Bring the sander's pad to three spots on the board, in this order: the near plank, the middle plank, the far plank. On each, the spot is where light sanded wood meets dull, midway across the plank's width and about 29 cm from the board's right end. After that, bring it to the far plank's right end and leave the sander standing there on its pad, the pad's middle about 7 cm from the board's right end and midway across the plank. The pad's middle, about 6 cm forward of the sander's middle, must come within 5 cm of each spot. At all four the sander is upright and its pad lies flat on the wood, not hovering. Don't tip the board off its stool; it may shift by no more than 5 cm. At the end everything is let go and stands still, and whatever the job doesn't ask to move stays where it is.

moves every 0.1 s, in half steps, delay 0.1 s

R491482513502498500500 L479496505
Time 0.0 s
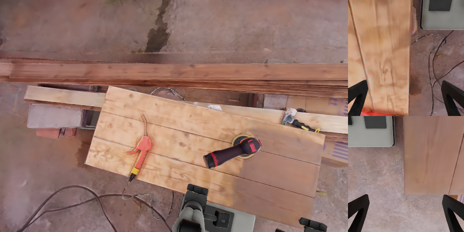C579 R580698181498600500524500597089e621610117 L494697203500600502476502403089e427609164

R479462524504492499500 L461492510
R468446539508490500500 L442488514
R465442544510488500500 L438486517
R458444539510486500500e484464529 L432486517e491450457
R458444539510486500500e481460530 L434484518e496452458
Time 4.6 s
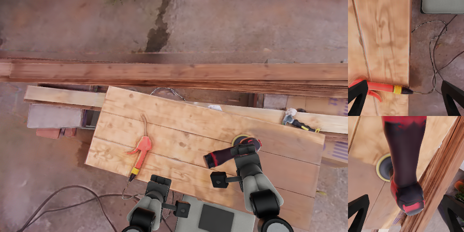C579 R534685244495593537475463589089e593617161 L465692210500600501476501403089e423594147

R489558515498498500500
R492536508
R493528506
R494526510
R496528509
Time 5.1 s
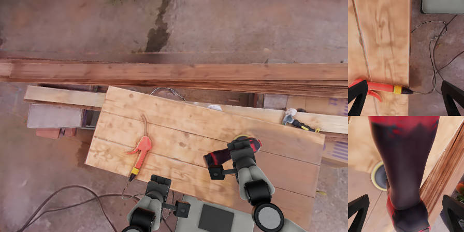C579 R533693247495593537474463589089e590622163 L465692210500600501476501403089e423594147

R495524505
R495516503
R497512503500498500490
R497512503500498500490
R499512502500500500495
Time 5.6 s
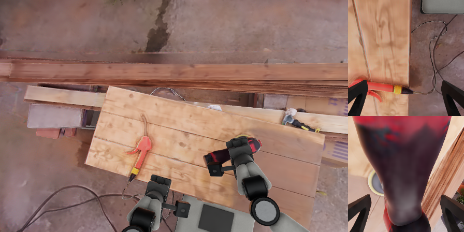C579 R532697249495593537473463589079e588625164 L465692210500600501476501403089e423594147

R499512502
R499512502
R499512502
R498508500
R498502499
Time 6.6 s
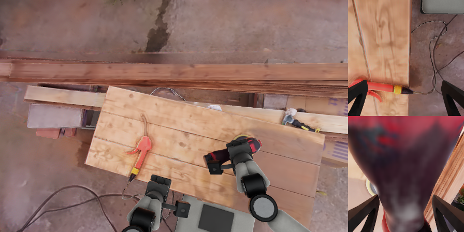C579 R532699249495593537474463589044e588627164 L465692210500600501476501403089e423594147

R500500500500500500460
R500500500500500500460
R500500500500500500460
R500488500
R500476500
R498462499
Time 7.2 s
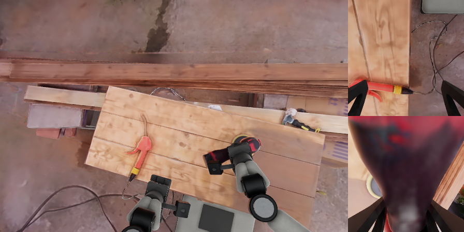C579 R532699249495593536473464589044e588626164 L465692210500600501476501403089e423594147

R494444501
R499450511
R500460518508500500490
R499472515506502500490
R497474513
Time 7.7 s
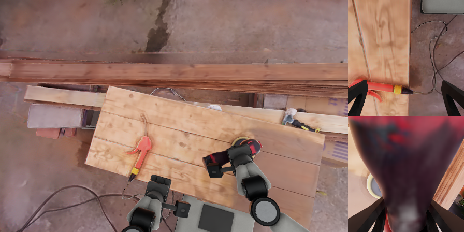C579 R532696247495594534473466590044e589624164 L465692210500600501476501403089e423594147

R495474514
R495476514
R497478513
R498484509
R499492504
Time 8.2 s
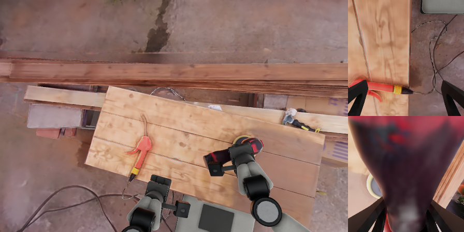C579 R533693249495593536474464590044e589623164 L465692210500600501476501403089e423594147

hold
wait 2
R495498472500498500490
R492498442
R486504434498494499490
R494510435
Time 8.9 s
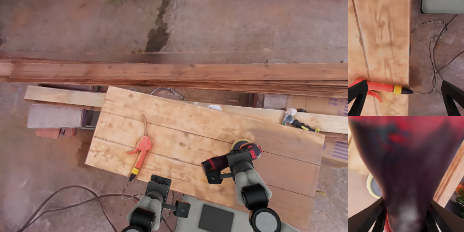C579 R529692240494593536471464589044e592622162 L465692210500600501476501403089e423594147

R496504435500498500490
R497502437
R496506435498498500490
R497506431498498499490
R494506434498496499490
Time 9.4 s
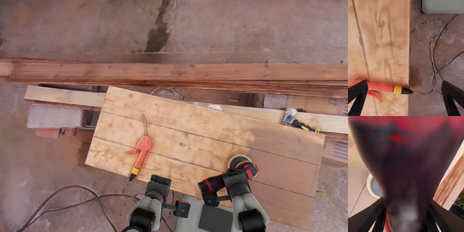C579 R527692224493593537469463588044e597620158 L465692210500600501476501403089e423594147

R492506434
R493502432500498500490
R494504434498496500490
R495514439
R496522443500498500490
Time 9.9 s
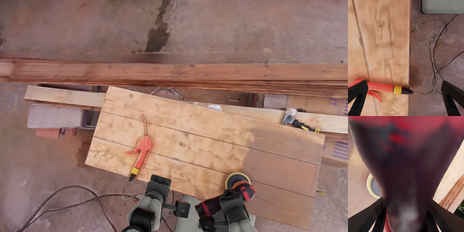C579 R525692208492593536467463587044e599618155 L465692210500600501476501403089e423594147

R498528457
R495530472
R500524492
R503522495
R501522496
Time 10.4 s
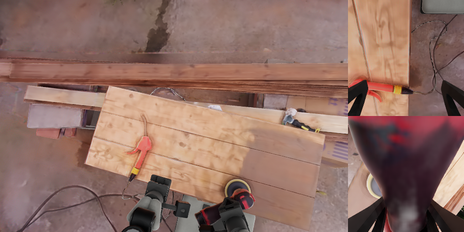C579 R525697203493593537467463587044e600620154 L465692210500600501476501403089e423594147

R499522494
R496524493
R496528493
R496524493
R496516493
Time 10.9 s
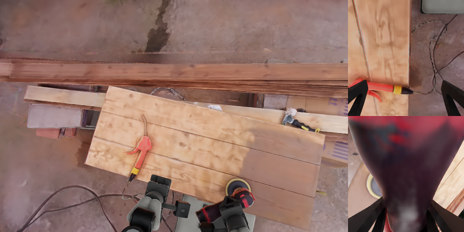C579 R525700204493593537467463587044e600621154 L465692210500600501476501403089e423594147

R496484493
R497452497
R504450526
R512470557
R526496564
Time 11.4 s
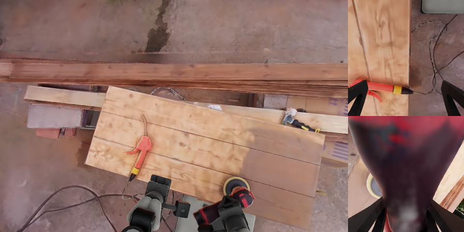C579 R524690210490592538465461585044e600618154 L465692210500600501476501403089e423594147

R531512558493502498490
R523516560
R519518561
R516526558
R512528557
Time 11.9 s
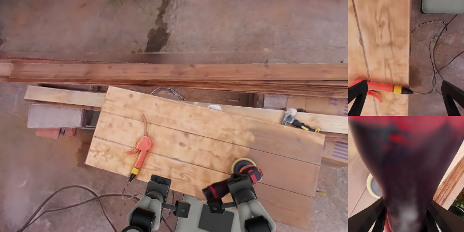C579 R533693229493593537467463587044e599619156 L465692210500600501476501403089e423594147

R502530534
R499530513
R491528496
R493522496
R495520497
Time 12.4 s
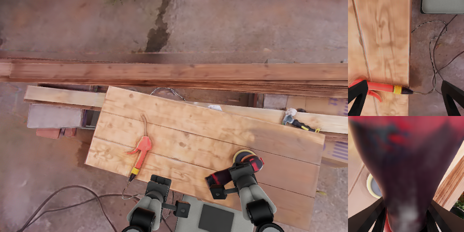C579 R533697233493593536467463587044e597622158 L465692210500600501476501403089e423594147

R497522497
R497524495
R496526493
R495520495
R495514495
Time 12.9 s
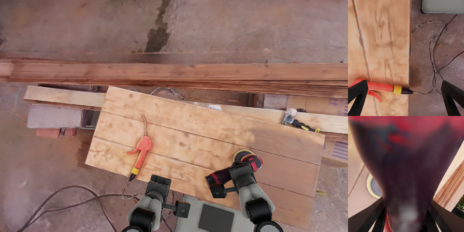C579 R533700233493593537467463587044e597622158 L465692210500600501476501403089e423594147

R495482497
R496452499
R503450528
R513466561
R523490566
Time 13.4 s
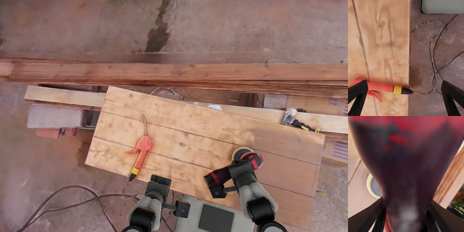C579 R533690239491592537466462586044e596620159 L465692210500600501476501403089e423594147

R523510560
R513514563
R507518560
R504522559
R508526558
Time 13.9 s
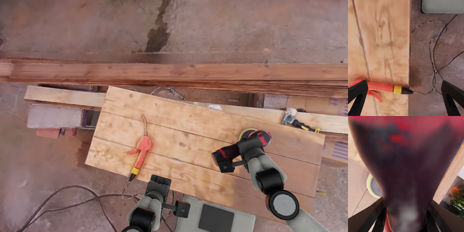C579 R540692257493593537467463587044e590623164 L465692210500600501476501403089e423594147

R500528533
R494532510
R484528496
R487520497
R492514500
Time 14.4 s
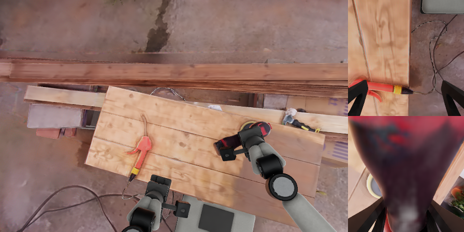C579 R541698262493593536467464587044e585627167 L465692210500600501476501403089e423594147

R496516499
R495518497
R493518496
R491514496
R491512496
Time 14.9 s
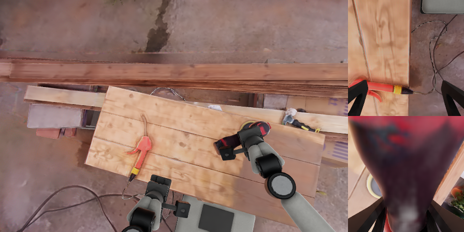C579 R541700262493593536467463587044e585627167 L465692210500600501476501403089e423594147

R494484493
R498454492
R525448485
R557456488
R566480484
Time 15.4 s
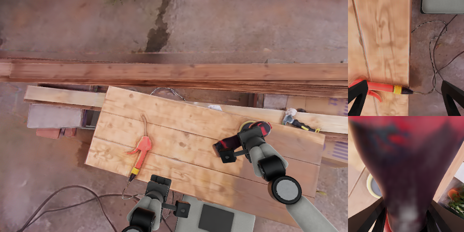C579 R544690260491593537465462586044e590623164 L465692210500600501476501403089e423594147

R580502480497504497490
R572508476
R550506479
R555506480
R561506479
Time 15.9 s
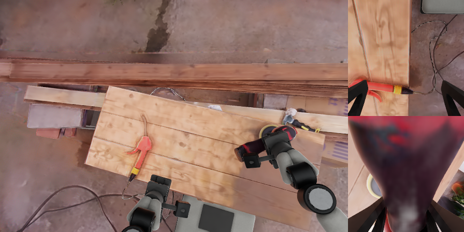C579 R560691257494593537466463587044e598620158 L465692210500600501476501403089e423594147

R550506479
R563510480
R566510477
R554508478
R559508479
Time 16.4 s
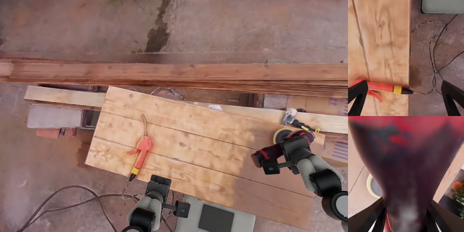C579 R575692253494593537465464586044e604618152 L465692210500600501476501403089e423594147

R561506479
R555506482
R554512485500504500490
R544516487
R536518487
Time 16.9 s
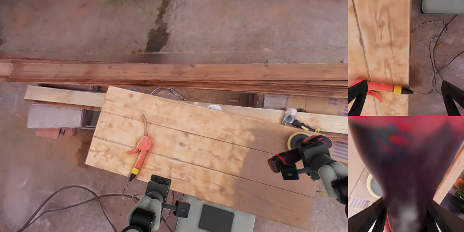C579 R586693249493593537465463586044e608617148 L465692210500600501476501403089e423594147

R526512489
R519514495
R514516497
R509520496
R507514496
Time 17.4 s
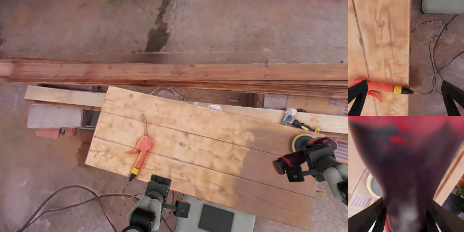C579 R590696248494593537465463586044e609618147 L465692210500600501476501403089e423594147

R503512497
R504512499
R503514497
R500514498
R500514498
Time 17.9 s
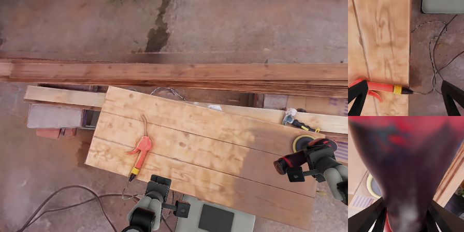C579 R592699248494593537466463587044e609620147 L465692210500600501476501403089e423594147

R498512499
R498508499
R500506498
R498506499
R498506499
R496506499
R496506499
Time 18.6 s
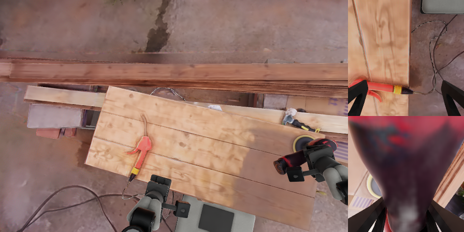C579 R592700248494593537466463586044e609620147 L465692210500600501476501403089e423594147

R495504497
R495504497
R498506499
R498506499
R496504499
R495504497
R495504497
R498504499
R498502499
R495500497
R497500497498500500532
R500500498498500500532
R499502496498500500528
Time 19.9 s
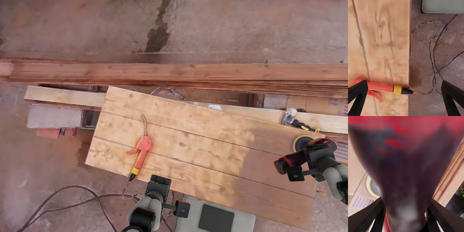C579 R591698249493592538466462586067e609620147 L465692210500600501476501403089e423594147

R505510488496500499508
R511514485
R509512487
R504510491
R505490488498500499516
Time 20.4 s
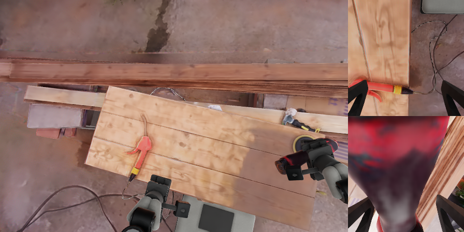C579 R590698249493592538465462586074e609619147 L465692210500600501476501403089e423594147

R506470484500500498516
R509444479500502498508
R514424480
R516418480
R517424475
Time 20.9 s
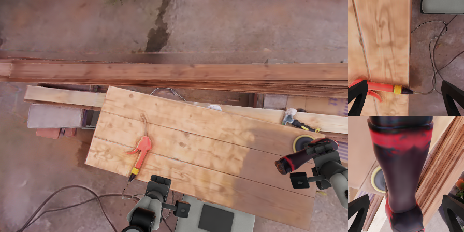C579 R590686243492593537465463586088e612612141 L465692210500600501476501403089e423594147

R515434476
R513440478
R511466487
R507488496
R504502499
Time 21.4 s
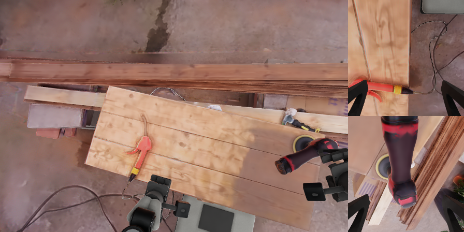C579 R592674240493592538465463586088e614604136 L465692210500600501476501403089e423594147

R503504497
R503504497
R501504498
R502504500
hold
hold
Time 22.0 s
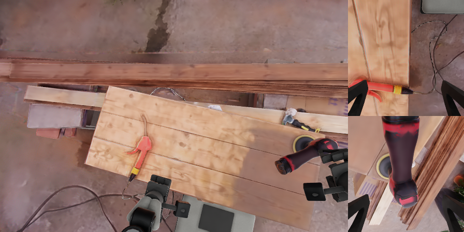C579 R592674240493593537465463586088e614604136 L465692210500600501476501403089e423594147

hold
hold
hold
hold
hold
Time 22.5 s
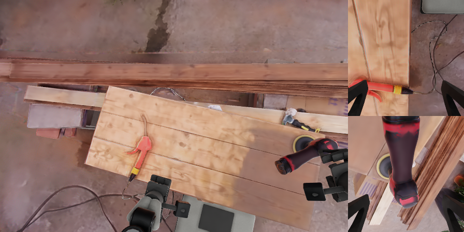C579 R592674240494593537466463586088e614605136 L465692210500600501476501403089e423594147

hold
hold
hold
hold
hold
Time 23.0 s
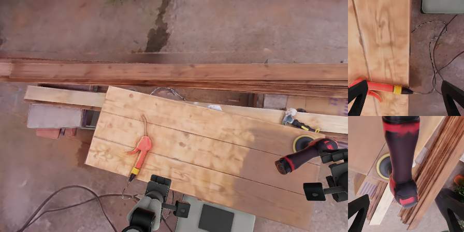C579 R592674240494593537466463586088e614605136 L465692210500600501476501403089e423594147

hold
hold
hold
hold
hold
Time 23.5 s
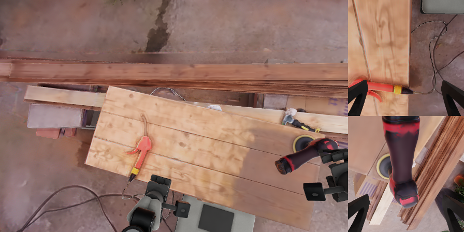C579 R592674240494593537466463586088e614605136 L465692210500600501476501403089e423594147

done
